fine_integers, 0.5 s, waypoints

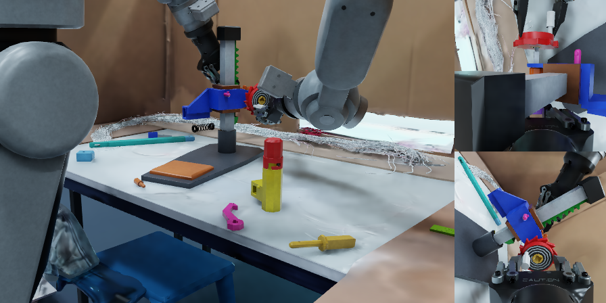R 529 -33 136, 50 85 -13, 47 -14 87, 56. L 566 79 133, 50 -15 -86, -82 24 -52, 20. Camera -270 -672 272, 71 66 -24, 68 -73 1
52884,-3301,13632,11569,20430,20549,5560,56635,7867,13300,-16477,22063,-6219,1997

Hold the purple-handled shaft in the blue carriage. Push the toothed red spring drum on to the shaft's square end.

53090,-2523,13723,11362,20540,20619,1505,56618,7779,13314,-16484,22100,-6203,0
